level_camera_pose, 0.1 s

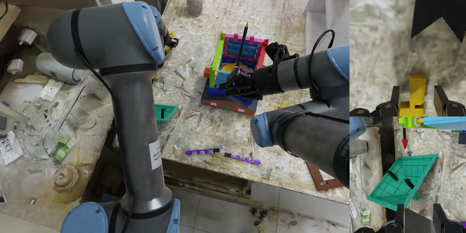R 77 620 352, -74 64 22, 61 77 -19, 30. L -148 865 747, 6 94 34, -98 -2 22, 35. Camera 885, -12 91 40, 99 13 0
R519655338426564522561577481030 L463716437506594534402498522035

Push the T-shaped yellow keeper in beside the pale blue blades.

R519655338426564522561577481029 L463717437506594534402498522036
